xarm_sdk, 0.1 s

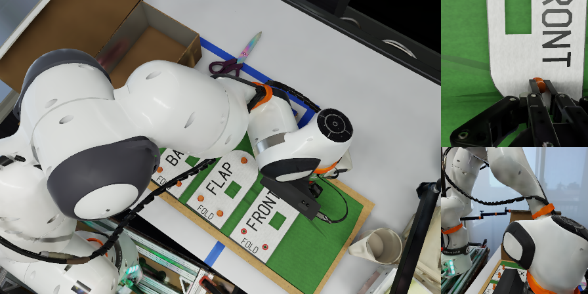R 358 -327 43, -20 5 -98, 19 98 1, 12. Camera 142 -297 1051, 22 17 -96, 45 -89 -5
arm.set_servo_cartesian([357.8, -326.9, 42.7, 179.5, -11.8, 169.0])
arm.set_gripper_position(113)

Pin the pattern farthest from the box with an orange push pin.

arm.set_servo_cartesian([356.8, -326.5, 43.7, 180.0, -12.1, 168.8])
arm.set_gripper_position(257)
